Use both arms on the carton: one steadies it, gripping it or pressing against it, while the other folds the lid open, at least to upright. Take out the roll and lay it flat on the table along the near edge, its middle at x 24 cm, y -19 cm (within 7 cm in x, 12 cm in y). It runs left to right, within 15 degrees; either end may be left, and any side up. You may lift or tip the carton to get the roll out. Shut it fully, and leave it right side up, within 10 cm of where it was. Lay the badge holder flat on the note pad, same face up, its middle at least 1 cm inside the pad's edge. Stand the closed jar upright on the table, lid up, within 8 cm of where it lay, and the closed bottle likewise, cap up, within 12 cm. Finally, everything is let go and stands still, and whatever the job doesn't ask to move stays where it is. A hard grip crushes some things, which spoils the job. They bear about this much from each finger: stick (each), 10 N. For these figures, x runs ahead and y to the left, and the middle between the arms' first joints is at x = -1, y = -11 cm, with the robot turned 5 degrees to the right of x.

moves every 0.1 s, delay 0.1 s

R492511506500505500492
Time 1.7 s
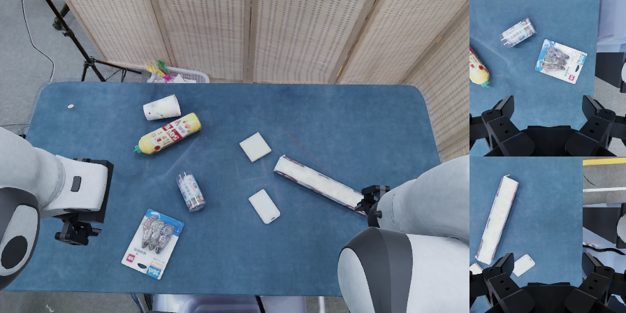C568 R561647269499600500491500400085e548562152 L433643281503600504497505400085e424563160

R484523511500510500492
R477534517500514500493
R479533513499511500500
R478538514498512501500
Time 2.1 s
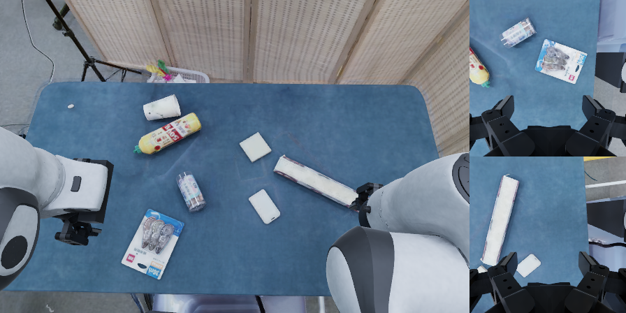C568 R558651272500600502483502401077e548561154 L433643281503600504497505400085e424563160

R476539516498514501500
R473542519499516502500
R478534514499512501500
R478536514498512501500
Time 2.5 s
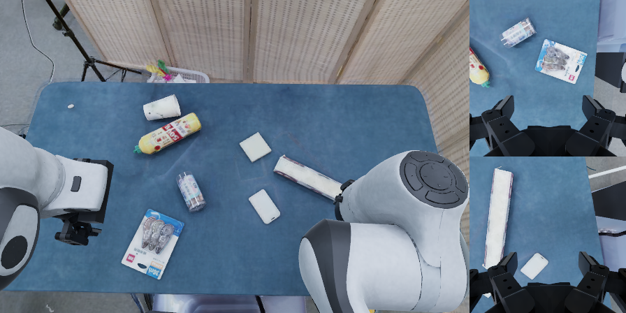C568 R552660276500600502470502405077e547558162 L433643281503600504497505400085e424563160

R477537515499514501500
R473540517499516502500
R479533513499513502500
R478535513498513502500
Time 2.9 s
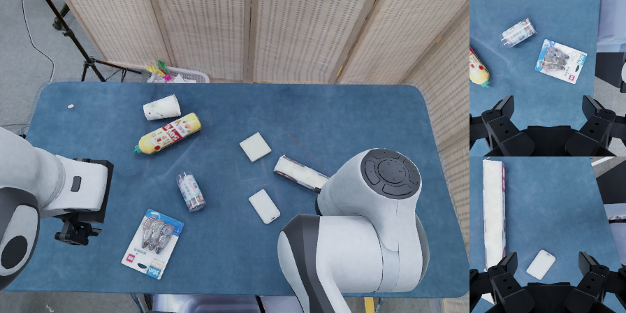C568 R546669281500600502458502409077e547556172 L433643281503600504497505400085e424563160

R477537516499514501500
R474540519499516501500
R478532516499512501500
R478534517498513502500
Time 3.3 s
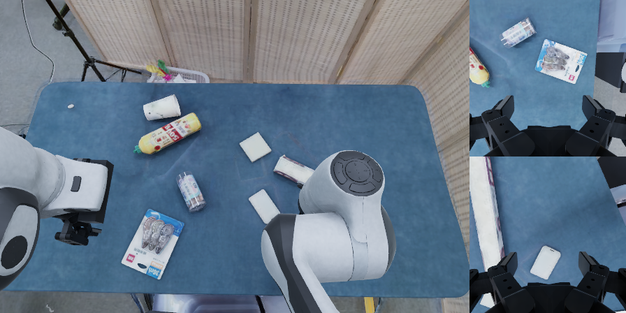C568 R540678284500600502447502415077e546554182 L433643281503600504497505400085e424563160

R479535520498514502500
R476539522499517501500
R482532518499512501500
R481535519498512500500
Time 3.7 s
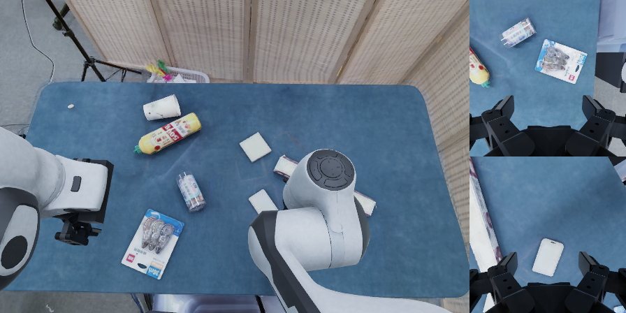C568 R533686288499600502436501424077e546555193 L433643281503600504497505400085e424563160

R481537520498513500500
R479538522499515500500
R482533519499512500500
R483531517499510501500
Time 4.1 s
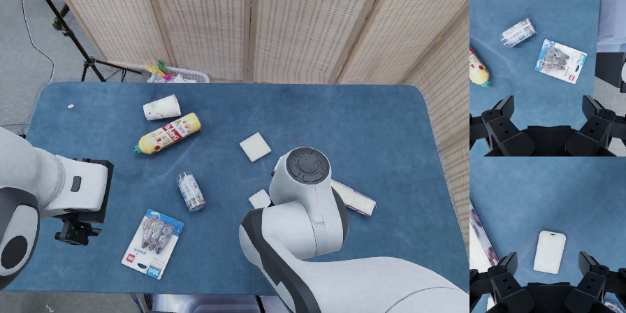C568 R528695293500600502426501433077e547556205 L433643281503600504497505400085e424563160

R485528515499509501500
R486524514499508500500
R487522511499507500500
R487519510500506500500
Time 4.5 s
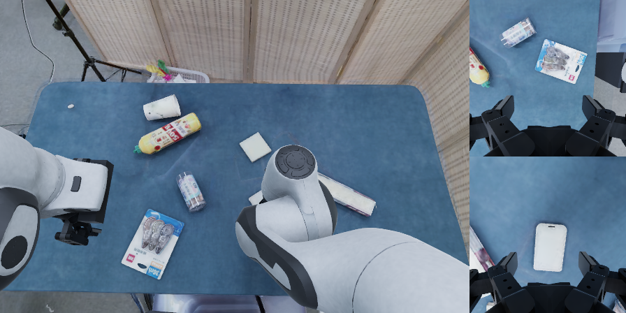C568 R524701296499600501420500440077e548559215 L433643281503600504497505400085e424563160

R489517509500505500500
R491515508500504500500
R493514507500504500500
R494514507500503500500
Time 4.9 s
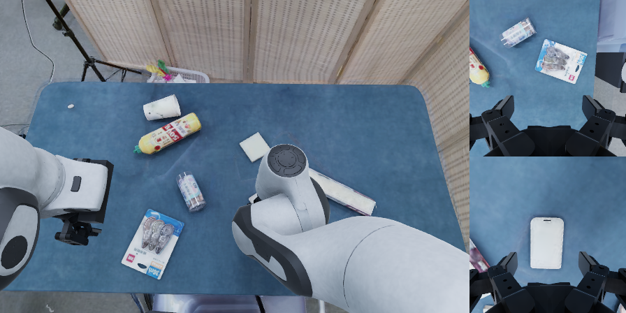C568 R521705298499600501417500444077e548561219 L433643281503600504497505400085e424563160

R494515507500503499500
R495513506
R496511505
R497509504
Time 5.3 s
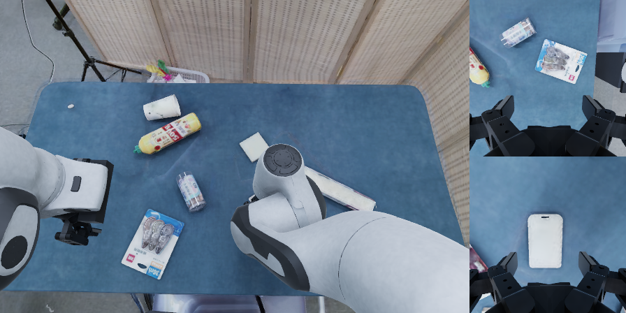C568 R520706299499600501416500446077e548562222 L433643281503600504497505400085e424563160

R499507504
R499506503
R499504502
R500502501
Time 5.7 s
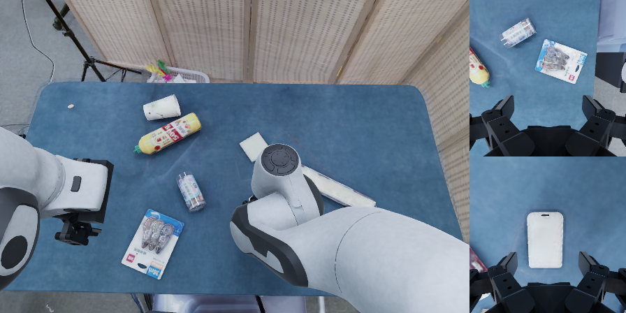C568 R520708300500600501416500447077e547563223 L433643281503600504497505400085e424563160

hold
hold
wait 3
R503507498
R505514496
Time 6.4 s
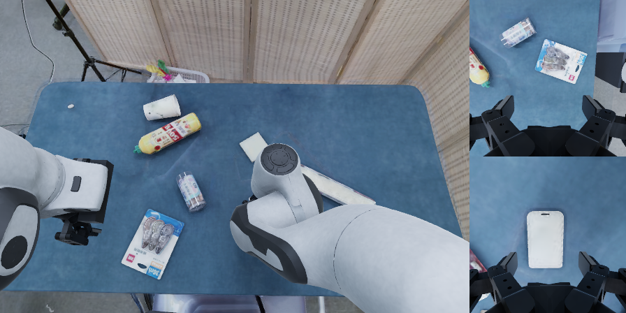C568 R520709300500600501416500447077e547563225 L433643281503600504497505400085e424563160

R506519495
R505522493
R504519493
R502516493
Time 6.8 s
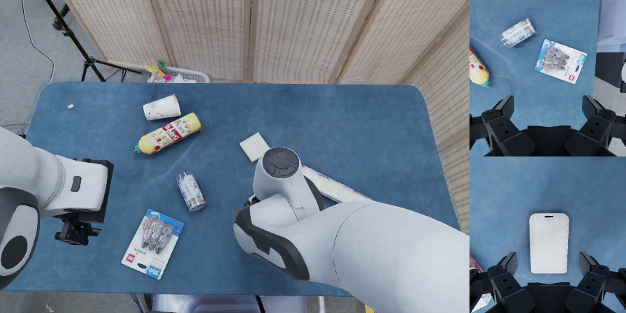C568 R521713300500600501416501446077e548565227 L433643281503600504497505400085e424563160

R501513495
R500511495
R500511496
R500512496
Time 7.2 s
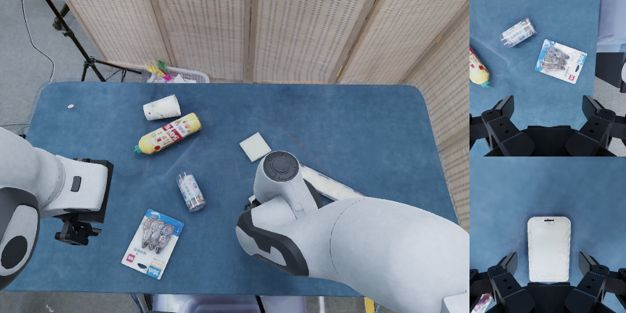C568 R521716299500600501416500446077e548567230 L433643281503600504497505400085e424563160

R501510497
R501507497
R500504498
R500502498
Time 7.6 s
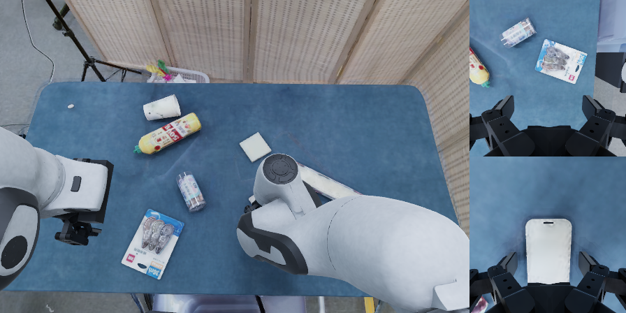C568 R522719299500600501416500446077e548568232 L433643281503600504497505400085e424563160

hold
hold
hold
R500501498
R500501498
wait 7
R501499500500500500478
R501499500500500500478
